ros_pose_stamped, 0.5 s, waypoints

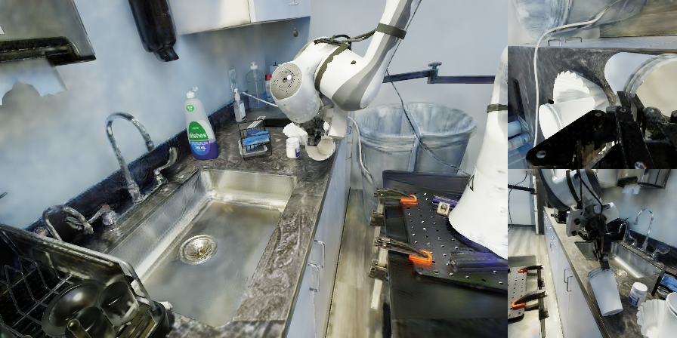R 388 -205 119, -8 -78 -63, 7 62 -78, 8. Camera 277 564 431, 37 -80 -48, -93 -35 -14
pose: {position: {x: 0.3878, y: -0.2053, z: 0.1189}, orientation: {x: -0.051, y: -0.900, z: 0.432, w: 0.022}}
gripper: {position: 0.0075}

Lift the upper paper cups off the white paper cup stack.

pose: {position: {x: 0.3944, y: -0.1846, z: 0.0995}, orientation: {x: -0.044, y: -0.852, z: 0.520, w: 0.028}}
gripper: {position: 0.0074}
